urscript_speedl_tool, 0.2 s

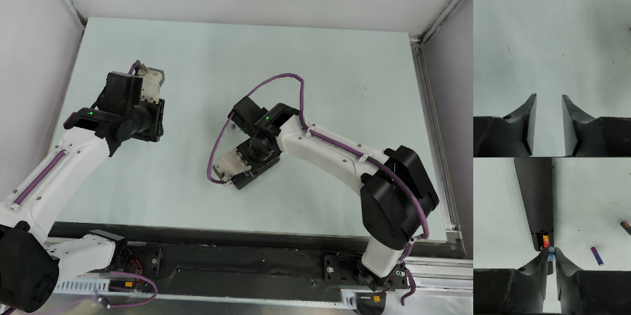R 72 758 301, -16 99 4, -58 -13 80, 9. L -202 695 351, 14 81 56, 97 0 -25, 33. Camera 821, 1 93 36, 100 -1 0

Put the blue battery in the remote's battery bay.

speedl(in_tool([0.000, 0.002, 0.001, -0.01, 0.02, -0.01]), a=5) # right
rq_move(255) # right
speedl(in_tool([0.000, 0.000, 0.000, 0.00, 0.00, 0.00]), a=5) # left
rq_move(161) # left
